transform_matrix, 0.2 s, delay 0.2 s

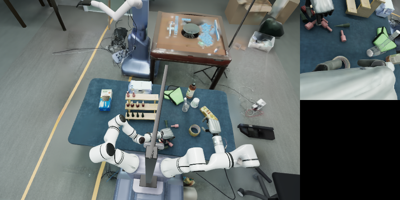R 340 -375 227, 36 55 -75, 92 -7 39, 34, tips -3 98 124, -12 129 143, -19 82 91, -37 86 78, -52 84 64. L 247 -140 41, -20 -19 -96, 70 -72 0, 27, tips -30 93 118, -27 116 153, -7 83 92, 3 93 75, 22 92 73. Camera -185 -1 1327, 54 4 -84, 10 -99 2
right matrix: -0.168 0.917 0.363 0.340 0.832 -0.065 0.550 -0.375 0.528 0.394 -0.752 0.227; gripper: 0.034; thumb: -0.003 0.098 0.124; index: -0.012 0.129 0.143; middle: -0.019 0.082 0.091; ring: -0.037 0.086 0.078; little: -0.052 0.084 0.064
left matrix: 0.691 0.695 -0.197 0.247 0.668 -0.719 -0.195 -0.140 -0.277 0.003 -0.961 0.041; gripper: 0.027; thumb: -0.030 0.093 0.118; index: -0.027 0.116 0.153; middle: -0.007 0.083 0.092; ring: 0.003 0.093 0.075; little: 0.022 0.092 0.073

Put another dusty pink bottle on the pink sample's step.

right matrix: -0.168 0.917 0.363 0.340 0.833 -0.065 0.550 -0.375 0.528 0.395 -0.752 0.227; gripper: 0.031
left matrix: 0.692 0.695 -0.196 0.246 0.667 -0.719 -0.194 -0.141 -0.276 0.003 -0.961 0.016; gripper: 0.031; thumb: -0.030 0.093 0.117; index: -0.027 0.115 0.153
